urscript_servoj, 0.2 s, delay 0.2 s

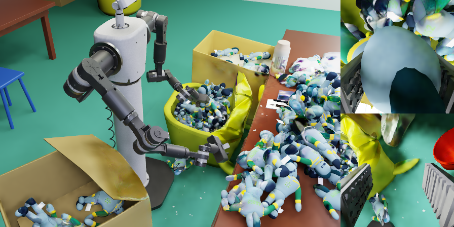R joints -41 80 9 -45 122 29 -39, 599 -19 490, 24 77 -59, 60 -59 -53, 46. L joints -83 -85 141 -104 41 122 55, 345 427 486, 13 69 -71, -99 8 -10, 46. Camera 824 -1538 1767, -28 78 -56, 94 34 0
servoj([-0.7147, 1.4039, 0.1528, -0.7925, 2.1254, 0.5119, -0.6858]) # right
rq_move(109) # right
servoj([-1.4492, -1.4873, 2.4679, -1.8218, 0.7226, 2.1366, 0.9621]) # left
rq_move(108) # left

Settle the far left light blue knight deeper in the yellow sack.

rq_move(115) # right
servoj([-1.4388, -1.4980, 2.4489, -1.8114, 0.7428, 2.1232, 0.9706]) # left
rq_move(255) # left
